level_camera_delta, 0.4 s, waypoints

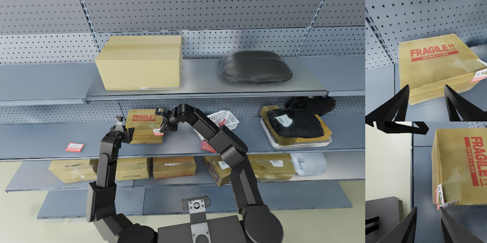R -119 747 645, -67 74 4, 3 -2 100, 32. L -296 744 645, 21 42 88, 97 3 -24, 50. Base. Camera 925, -1 73 68, 100 2 0

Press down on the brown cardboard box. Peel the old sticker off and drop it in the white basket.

R475505524498503491501 L501511572491507500501 B500500502
